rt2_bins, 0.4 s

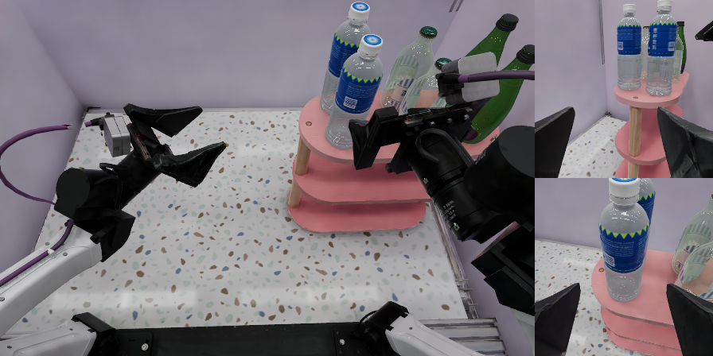R 233 -220 504, 97 22 -2, 22 -97 1, 86. L 288 49 425, 43 -76 49, -87 -50 0, 86. Camera -84 -36 838, 55 -3 -84, -4 -100 2

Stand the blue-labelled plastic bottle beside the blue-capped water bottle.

1 128 128 128 128 128 128 0 128 128 128 128 128 128 1
